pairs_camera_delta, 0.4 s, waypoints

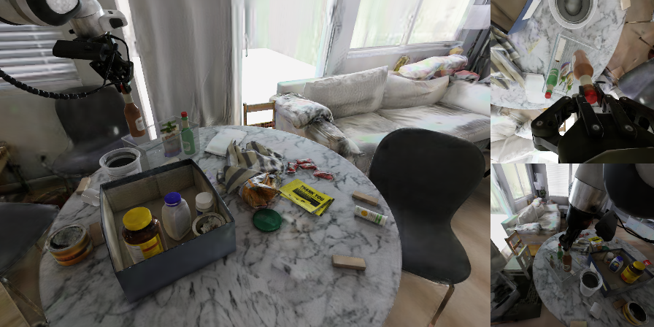R -383 -238 758, 7 63 78, -97 -15 20, 26. Camera 551, 0 -82 -57

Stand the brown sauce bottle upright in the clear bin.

position x=+11 y=+56 z=+70 rotation rx=-0.5 ry=-0.5 rz=-0.2 grip=-26
